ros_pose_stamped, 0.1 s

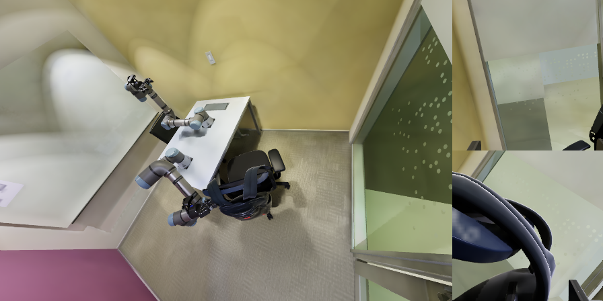R 718 -533 264, 79 61 0, 48 -62 62, 43. L -92 104 684, 99 9 -14, 7 -98 -16, 87. Camera 1160 -546 978, -56 37 -74, 82 39 -42
right_pose: {position: {x: 0.7182, y: -0.5330, z: 0.2638}, orientation: {x: 0.556, y: 0.437, z: 0.707, w: 0.004}}
right_gripper: {position: 0.0434}
left_pose: {position: {x: -0.0915, y: 0.1036, z: 0.6836}, orientation: {x: -0.755, y: 0.028, z: -0.650, w: 0.084}}
left_gripper: {position: 0.0874}

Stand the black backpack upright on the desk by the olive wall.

right_pose: {position: {x: 0.7263, y: -0.5268, z: 0.2631}, orientation: {x: 0.557, y: 0.435, z: 0.707, w: 0.003}}
right_gripper: {position: 0.0440}
left_pose: {position: {x: -0.0918, y: 0.1036, z: 0.6836}, orientation: {x: -0.754, y: 0.028, z: -0.650, w: 0.083}}
